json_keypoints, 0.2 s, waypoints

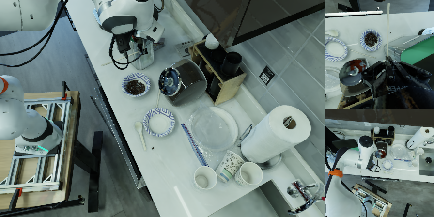R 489 277 244, -8 24 -97, -23 94 25, 3. Camera 544 -410 988, 3 46 -89, 100 -6 0
{"arm": {"points": [498.8, 247.9, 360.4, 491.4, 265.9, 241.4, 486.0, 287.9, 247.4]}}

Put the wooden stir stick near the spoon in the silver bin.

{"arm": {"points": [495.6, 265.3, 385.0, 494.2, 293.5, 267.9, 494.4, 312.4, 274.2]}}
